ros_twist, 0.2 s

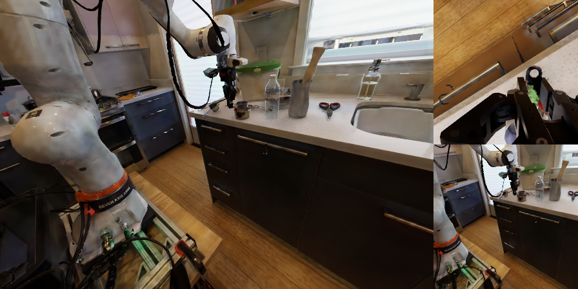R 583 -24 84, -1 0 -100, 57 82 -1, 17. Camera -16 -496 314, 61 61 -50, 65 -75 -13

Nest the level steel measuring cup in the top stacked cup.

twist: {linear: {x: 0.015, y: 0.012, z: -0.024}, angular: {x: 0.03, y: -0.03, z: 0.00}}
gripper: {position: 0.000}
